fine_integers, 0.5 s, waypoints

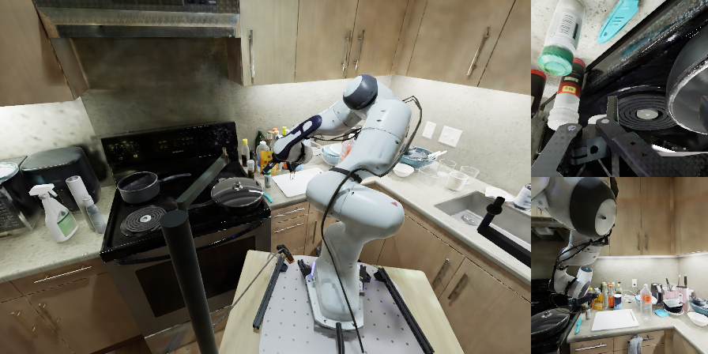R 575 303 188, 25 55 -80, -94 34 -6, 69. Camera -523 156 811, 85 12 -52, 13 -99 0
57547,30281,18840,-14901,20743,4258,6852

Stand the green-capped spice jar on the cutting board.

63814,25188,17852,-9443,22184,3749,6774
